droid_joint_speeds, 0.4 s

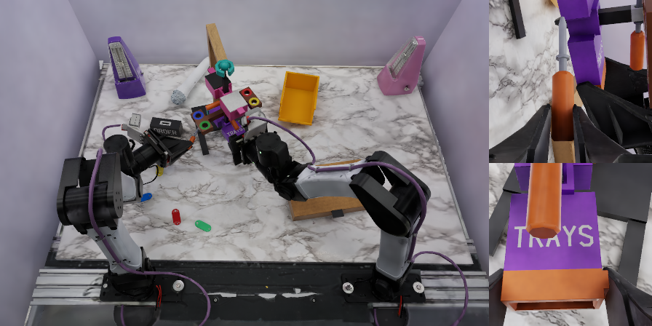R joints 50 108 56 39 19 3, 377 62 111, 83 50 -24, 52 -86 1, 55. L joints 10 100 26 64 52 -69, 359 210 112, 72 -68 -13, -6 -25 97, 13. Camera -175 60 936, 50 -1 -87, 0 -100 1

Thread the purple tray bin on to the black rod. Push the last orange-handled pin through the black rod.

[0.01, 0.00, 0.01, -0.03, -0.01, -0.01, 0.49, 0.00, 0.00, 0.00, 0.00, 0.00, 0.00, 1.00]
